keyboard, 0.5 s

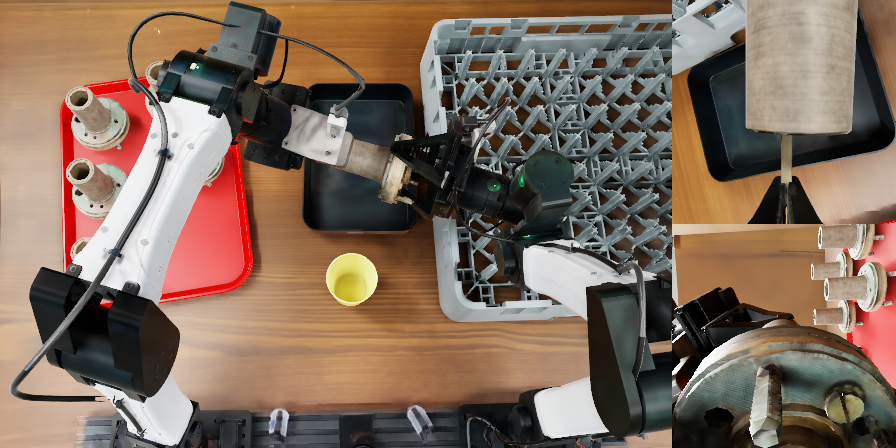R 83 696 301, -94 2 33, 1 100 -3, 93. L -31 694 336, 48 86 17, -28 33 -90, 4. Camera 909, 0 95 30, 100 0 0

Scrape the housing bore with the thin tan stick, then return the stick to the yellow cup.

R> x41 L> w1 x4
